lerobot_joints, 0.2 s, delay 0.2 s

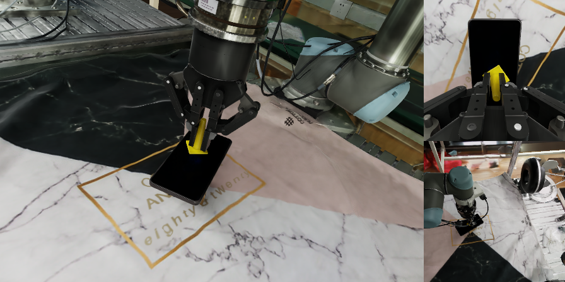R joints -8 -90 104 -103 -89 -30, 483 45 109, 0 0 -100, 41 -91 0, 15. Camera 757 252 370, -66 -45 -60, -68 70 22
{"j1.pos": -8.2, "j2.pos": -90.0, "j3.pos": 104.1, "j4.pos": -103.2, "j5.pos": -89.4, "j6.pos": -29.7, "grip.pos": 17}

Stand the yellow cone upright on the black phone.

{"j1.pos": -8.3, "j2.pos": -89.4, "j3.pos": 106.0, "j4.pos": -105.7, "j5.pos": -89.4, "j6.pos": -29.7, "grip.pos": 0}
